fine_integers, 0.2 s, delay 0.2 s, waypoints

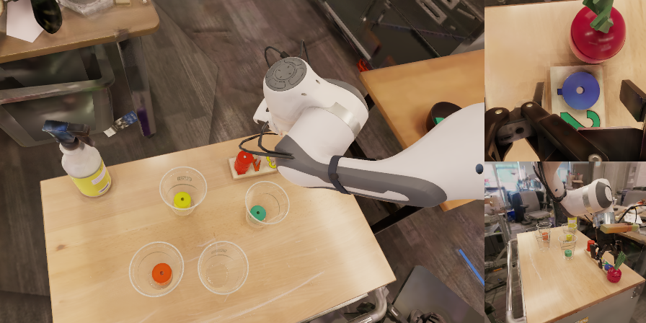R 621 -202 27, -22 -36 -91, -86 52 1, 75. Camera 545 269 704, 21 -43 -87, -70 -69 17
62126,-20177,2729,13524,-23873,2938,7485

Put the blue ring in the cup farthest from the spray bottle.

62393,-20181,2910,13522,-23872,2952,7400
